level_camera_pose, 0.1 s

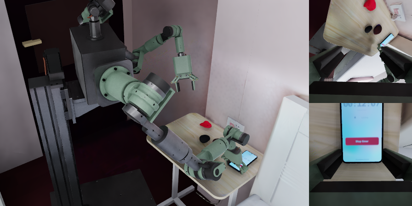R 422 1280 1269, 27 93 23, 67 -1 -74, 74. L 176 1005 1584, 15 89 -42, 94 -27 -23, 75. Base. Camera 1290, 0 56 83, 100 0 0
R606820567527593523567499426074 L544751646515589458594473477075 B500500500

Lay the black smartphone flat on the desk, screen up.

R606820567527593523567499426060
